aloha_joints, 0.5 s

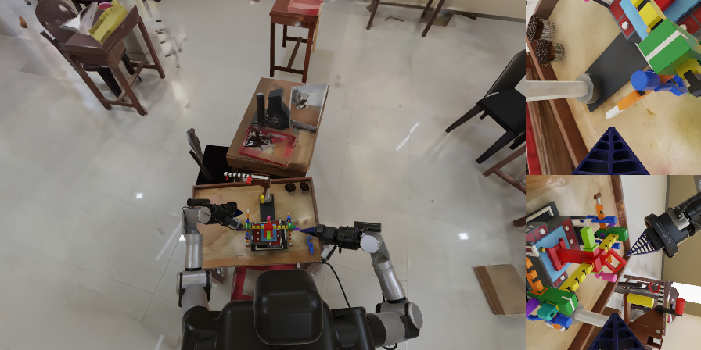R joints -9 -51 -5 -111 -106 67 122, 368 -150 267, 24 87 -44, 15 42 90, 0. L joints -42 24 7 -76 59 87 -147, 509 128 164, 25 -65 -71, -65 44 -62, 0. Camera 51 19 1338, 50 -1 -87, -4 -100 -2
[-0.740, 0.421, 0.123, -1.318, 1.029, 1.519, -2.558, 0.00, -0.161, -0.896, -0.094, -1.942, -1.858, 1.178, 2.130, 0.00]

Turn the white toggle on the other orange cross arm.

[-0.729, 0.345, 0.291, -1.202, 1.056, 1.496, -2.562, 0.00, -0.161, -0.896, -0.094, -1.942, -1.858, 1.178, 2.130, 0.00]
